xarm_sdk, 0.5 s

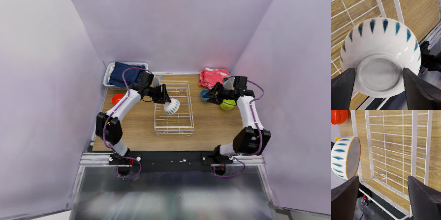R 329 -226 242, 51 65 -55, -4 -63 -78, 56. L 319 28 221, 22 -76 -61, -28 -65 71, 55. Camera -165 49 952, 49 -1 -87, -1 -100 1
right.set_servo_cartesian([328.8, -225.9, 242.0, -125.5, -17.5, -26.0])
right.set_gripper_position(554)
left.set_servo_cartesian([318.7, 28.3, 221.1, 130.7, -20.6, -0.7])
left.set_gripper_position(545)

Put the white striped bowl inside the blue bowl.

right.set_servo_cartesian([312.4, -146.4, 278.0, -101.7, -6.1, -22.1])
left.set_servo_cartesian([318.5, 49.9, 250.8, 105.4, -12.0, 18.2])
left.set_gripper_position(135)
